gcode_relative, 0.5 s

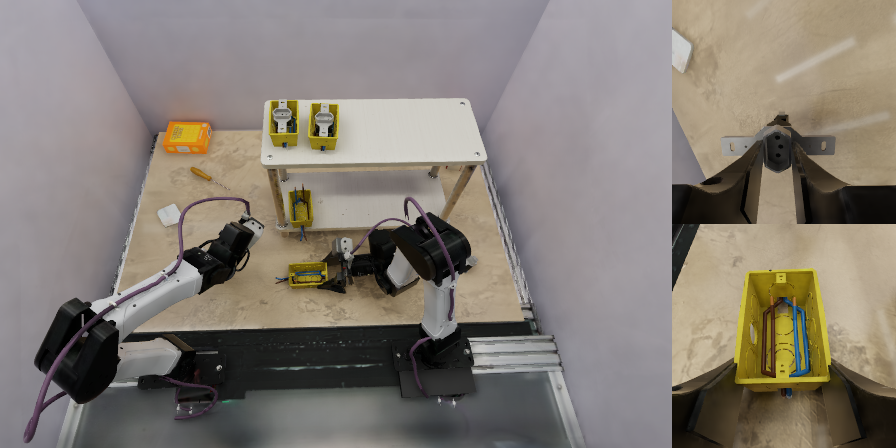R 224 -38 32, 2 98 -19, 100 -2 -1, 60. L 263 225 91, 65 15 -75, -41 -76 -51, 22. Camera -166 -26 983, 50 -6 -87, -7 -100 3

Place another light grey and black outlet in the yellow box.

T1 G91 G1 X0.0 Y0.0 Z0.0 A0.0 B0.0 C0.0 S19.8
T2 G91 G1 X-10.3 Y-57.4 Z11.4 A-7.9 B2.3 C5.3 S0.0
